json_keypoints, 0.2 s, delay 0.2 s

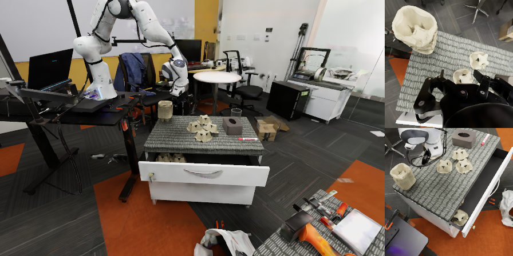R 559 51 155, -3 38 -92, 94 34 10, 88. Camera 817 -1062 598, -15 87 -47, 99 17 0
{"arm": {"points": [563.5, 5.5, 265.6, 508.8, 33.0, 149.2, 610.0, 69.4, 160.4]}}

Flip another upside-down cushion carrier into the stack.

{"arm": {"points": [586.9, 48.6, 255.1, 547.3, 26.5, 131.5, 643.5, 75.4, 139.3]}}
